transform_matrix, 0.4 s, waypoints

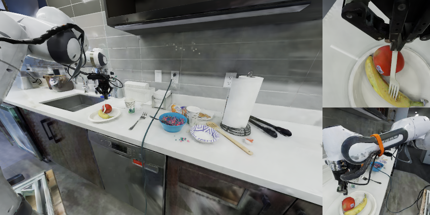R 510 473 125, -8 -8 -99, 69 -73 1, 8. Camera 165 -393 402, 70 59 -40, 65 -76 1
matrix: 0.722 0.688 -0.076 0.510 0.683 -0.726 -0.080 0.473 -0.110 0.006 -0.994 0.125; gripper: 0.008

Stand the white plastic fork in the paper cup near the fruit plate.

matrix: 0.776 0.629 0.043 0.531 0.626 -0.760 -0.174 0.355 -0.076 0.162 -0.984 0.230; gripper: 0.000
